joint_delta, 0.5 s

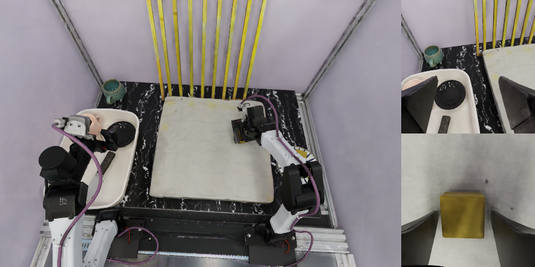R joints 14 102 73 -26 -2 -3, 413 -197 96, 54 17 -82, 30 -95 0, 71. L joints 9 38 59 -22 16 4, 259 307 390, 99 -12 -2, -12 -99 -6, 87. Camera -88 -7 985, 49 1 -87, 5 -100 2

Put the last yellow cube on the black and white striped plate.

R500503498515505508493
